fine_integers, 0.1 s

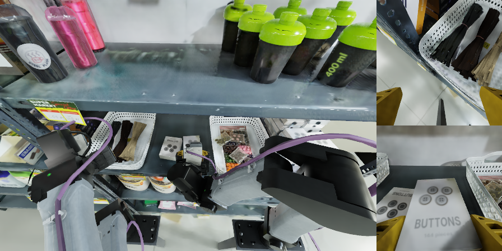R 251 20 80, 96 4 -28, 4 -100 1, 73. L 163 366 136, 51 43 -75, 64 -77 0, 93. Camera -57 27 584, 67 2 -74, 4 -100 0
25073,1964,7962,-25015,-650,-18761,7283,16322,36623,13570,-25636,-9304,-9709,9268

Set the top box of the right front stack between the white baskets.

24280,1884,5076,-24162,1692,-19845,3230,16317,36620,13560,-25652,-9310,-9683,9298
